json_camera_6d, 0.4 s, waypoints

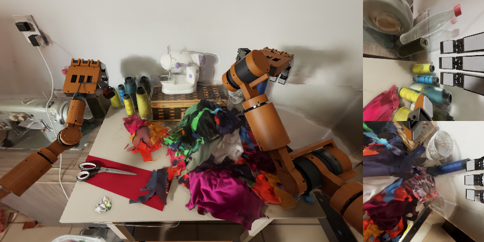R 295 -160 750, -24 69 68, -96 -25 -8, 114, tips -129 -30 147, -227 -163 111, -203 -195 108, -175 -220 96. L -356 -145 820, 2 48 88, -74 -58 33, 50, tips -132 59 130, -144 116 128, -119 143 128, -94 166 117. Base. Camera 679, -1 -71 -70
{"right": {"position": [0.295, -0.160, 0.750], "rotation": [-0.117, 0.678, -0.725, -0.965, -0.251, -0.079], "gripper": 0.114, "thumb": [-0.129, -0.030, 0.147], "index": [-0.227, -0.163, 0.111], "middle": [-0.203, -0.195, 0.108], "ring": [-0.175, -0.220, 0.096]}, "left": {"position": [-0.356, -0.145, 0.820], "rotation": [-0.668, 0.659, -0.347, -0.744, -0.580, 0.332], "gripper": 0.050, "thumb": [-0.132, 0.059, 0.130], "index": [-0.144, 0.116, 0.128], "middle": [-0.119, 0.143, 0.128], "ring": [-0.094, 0.166, 0.117]}, "base": [0.000, 0.000, 0.000]}

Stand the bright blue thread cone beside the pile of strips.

{"right": {"position": [0.295, -0.161, 0.750], "rotation": [-0.116, 0.679, -0.725, -0.965, -0.250, -0.080], "gripper": 0.114, "thumb": [-0.129, -0.030, 0.147], "index": [-0.226, -0.162, 0.111], "middle": [-0.203, -0.194, 0.109], "ring": [-0.175, -0.220, 0.096]}, "left": {"position": [-0.356, -0.145, 0.820], "rotation": [-0.667, 0.659, -0.347, -0.745, -0.580, 0.330], "gripper": 0.049, "thumb": [-0.132, 0.059, 0.130], "index": [-0.144, 0.116, 0.128], "middle": [-0.119, 0.142, 0.128], "ring": [-0.094, 0.167, 0.117]}, "base": [0.019, 0.000, 0.000]}
